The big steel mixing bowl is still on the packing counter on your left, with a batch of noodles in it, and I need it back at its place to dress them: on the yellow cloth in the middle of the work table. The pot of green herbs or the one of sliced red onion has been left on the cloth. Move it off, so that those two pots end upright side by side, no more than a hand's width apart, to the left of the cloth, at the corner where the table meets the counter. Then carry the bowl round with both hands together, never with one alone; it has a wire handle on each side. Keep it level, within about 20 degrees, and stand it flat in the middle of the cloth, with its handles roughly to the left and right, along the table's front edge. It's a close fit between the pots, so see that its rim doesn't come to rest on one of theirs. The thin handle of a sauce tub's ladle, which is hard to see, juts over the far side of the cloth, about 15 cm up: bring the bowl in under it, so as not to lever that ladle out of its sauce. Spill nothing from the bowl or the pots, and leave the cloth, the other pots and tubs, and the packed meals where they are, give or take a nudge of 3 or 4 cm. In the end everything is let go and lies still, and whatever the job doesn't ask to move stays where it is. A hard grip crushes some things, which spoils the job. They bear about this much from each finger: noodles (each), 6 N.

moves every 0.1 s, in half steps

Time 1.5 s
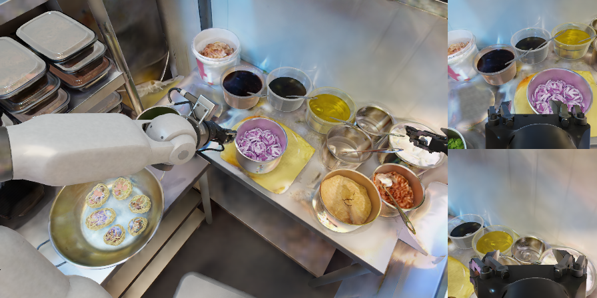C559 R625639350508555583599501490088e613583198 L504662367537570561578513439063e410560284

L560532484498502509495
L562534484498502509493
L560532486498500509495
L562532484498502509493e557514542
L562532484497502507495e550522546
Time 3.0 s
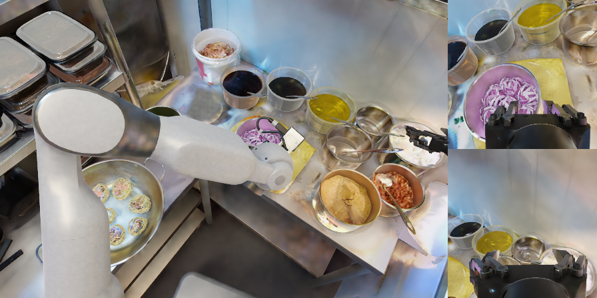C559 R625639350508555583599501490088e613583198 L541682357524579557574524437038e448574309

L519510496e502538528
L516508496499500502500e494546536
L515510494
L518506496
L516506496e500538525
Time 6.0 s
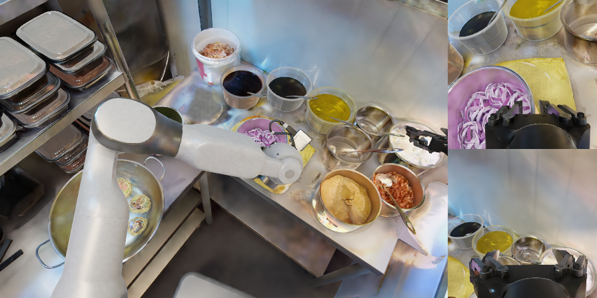C559 R625639350508555583599501490088e613583198 L550699367522579557573525437017e451602324

L500504498500500500474
L501504498500500500492
L501504498500500500492
L500504498500500500492
L500502498
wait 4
L498484499
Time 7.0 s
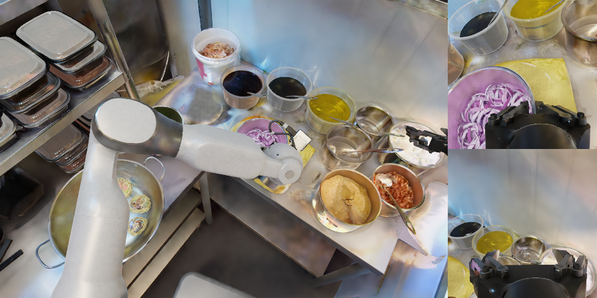C559 R625639350508555583599501490088e613583198 L549699367522579557573525437009e450601323

L494466499
L489434505
L487400515
L486376528505500497492
L482374529505500497492
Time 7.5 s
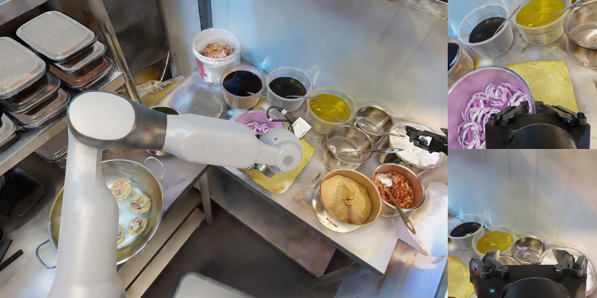C559 R625639350508555583599501490088e613583198 L545685366521581554572524435009e444593321

L471388535505498497492
L464398541505498497492e454446470
L457422547505498497492e456452471
L452436552508498498492
L448458557506498499492
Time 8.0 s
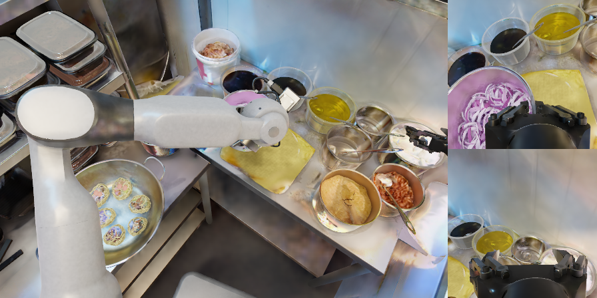C559 R625639350508555583599501490088e613583198 L535670374522581554572524435009e434584316

L449470555
L449476557e468474479
L450476559506496499492e478464474
L447472565508496498492
L448472567506498499492
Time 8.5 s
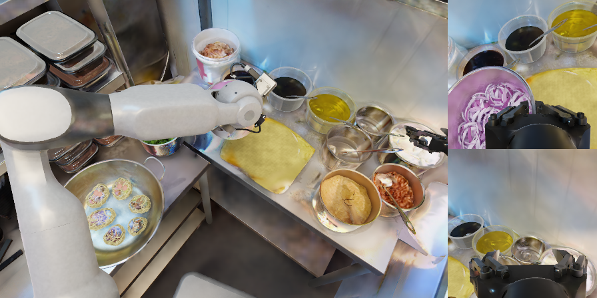C559 R625639350508555583599501490088e613583198 L523669385522581554572524435009e426582313

L449478565e485476481
L453480564e497466476
L450474569508496500492
L451472573508496498492
L454478566e499482486
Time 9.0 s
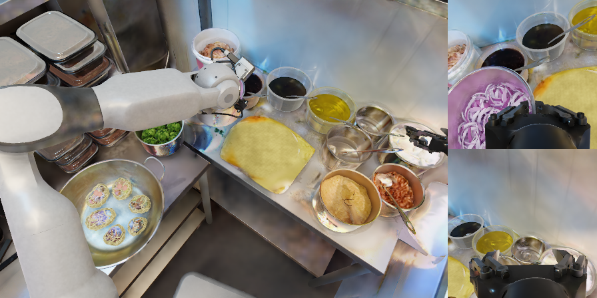C559 R625639350508555583599501490088e613583198 L512670397523581554572523435009e423580311

L452482567e510474483
L449476571506496501492
L452470575508496500492
L455476570506498499492e513486493
L454482566e522480491
